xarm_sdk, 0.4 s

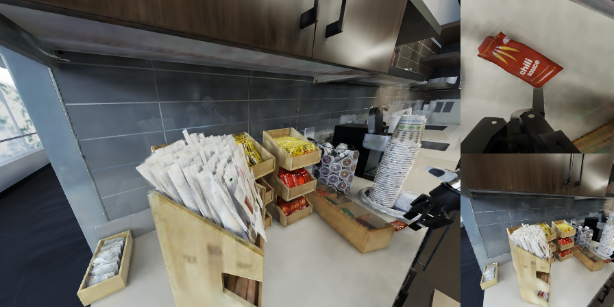R 245 -314 67, 36 13 -92, -36 93 -1, 56. Camera 240 454 494, 80 -50 -32, -54 -84 -4
arm.set_servo_cartesian([245.5, -314.5, 66.8, -179.4, 22.6, -158.9])
arm.set_gripper_position(538)

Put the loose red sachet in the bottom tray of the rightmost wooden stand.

arm.set_servo_cartesian([249.8, -310.0, 64.5, -180.6, 22.5, -183.1])
arm.set_gripper_position(541)
